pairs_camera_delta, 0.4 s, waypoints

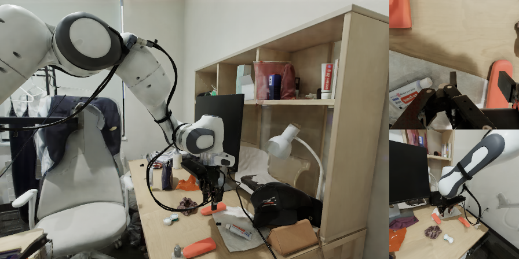R 59 292 744, -2 99 15, -47 -14 87, 57. Camera 461, 2 -99 -13

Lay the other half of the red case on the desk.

position x=+21 y=+1 z=+74 rotation rx=-1.1 ry=-0.5 rz=+0.5 grip=-1
